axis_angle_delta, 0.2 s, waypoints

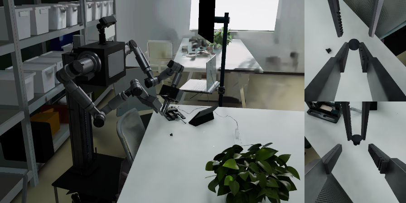R 370 28 134, 31 55 -77, 87 -50 -1, 44. L 388 55 133, -24 -47 -85, -87 49 -2, 17. Camera 940 -1679 870, -32 88 -34, 94 34 0

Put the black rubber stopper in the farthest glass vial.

right position: -0.4 -0.6 0.9; rotation: -0.67 0.01 -0.74 0.2; gripper: 4.4
left position: 0.0 0.0 0.0; rotation: 0.11 -0.55 0.83 0.1; gripper: 0.0
